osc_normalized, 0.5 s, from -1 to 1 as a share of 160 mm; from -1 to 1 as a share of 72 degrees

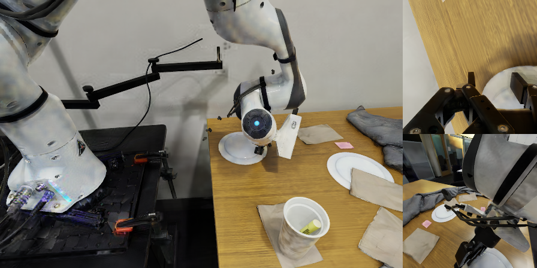R 577 244 33, 34 63 -70, -35 -60 -72, 50. Camera 327 -367 572, 1 78 -63, 100 -6 -6

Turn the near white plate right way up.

[-0.413, 0.009, 0.005, -0.003, 0.003, -0.004, -0.14]
